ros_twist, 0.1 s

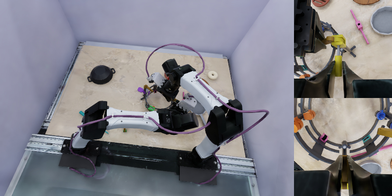R 283 -127 132, 10 25 -96, 92 -40 -1, 8. L 219 -157 151, 85 -20 -50, -37 -89 -27, 13. Camera -118 -37 864, 47 3 -88, 10 -99 2

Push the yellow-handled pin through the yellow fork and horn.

right_twist: {linear: {x: -0.013, y: -0.011, z: -0.023}, angular: {x: -0.04, y: 0.02, z: 0.02}}
right_gripper: {position: 0.023}
left_twist: {linear: {x: 0.013, y: -0.001, z: -0.012}, angular: {x: -0.01, y: -0.01, z: 0.04}}
left_gripper: {position: 0.000}
